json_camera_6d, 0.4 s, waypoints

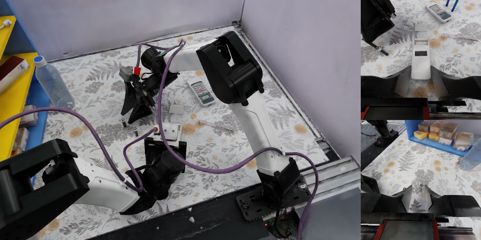R -166 -15 791, -76 63 -15, -61 -63 49, 38. L -34 90 767, 12 -54 83, 99 10 -8, 55. Camera 702, 0 -57 -82
{"right": {"position": [-0.166, -0.015, 0.791], "rotation": [-0.214, -0.462, -0.861, -0.610, -0.626, 0.487], "gripper": 0.038}, "left": {"position": [-0.034, 0.090, 0.767], "rotation": [0.037, -0.834, -0.551, 0.992, 0.097, -0.080], "gripper": 0.055}}

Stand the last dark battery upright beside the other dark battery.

{"right": {"position": [-0.154, -0.034, 0.784], "rotation": [-0.330, -0.516, -0.791, -0.442, -0.655, 0.612], "gripper": 0.066}, "left": {"position": [-0.034, 0.090, 0.767], "rotation": [0.036, -0.834, -0.551, 0.992, 0.097, -0.081], "gripper": 0.040}}
